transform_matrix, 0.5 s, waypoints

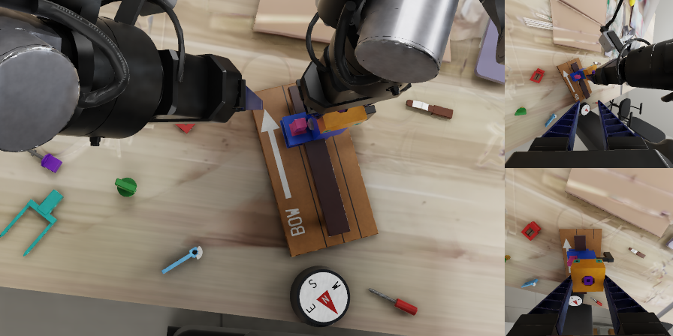R 340 47 133, 1 -1 -100, 34 -94 1, 54. L 292 180 266, 23 -64 -74, -5 -76 65, 37. Camera 126 220 847, 17 -10 -98, 9 -99 12
right matrix: 0.939 0.344 0.009 0.340 0.344 -0.939 -0.012 0.047 0.004 0.014 -1.000 0.133; gripper: 0.054
left matrix: 0.972 -0.046 0.233 0.292 0.116 -0.763 -0.636 0.180 0.206 0.645 -0.736 0.266; gripper: 0.037

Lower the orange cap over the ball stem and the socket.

right matrix: 0.938 0.347 0.008 0.337 0.347 -0.938 -0.011 0.048 0.003 0.013 -1.000 0.124; gripper: 0.014
left matrix: 0.971 -0.047 0.233 0.291 0.115 -0.763 -0.636 0.179 0.208 0.644 -0.736 0.266
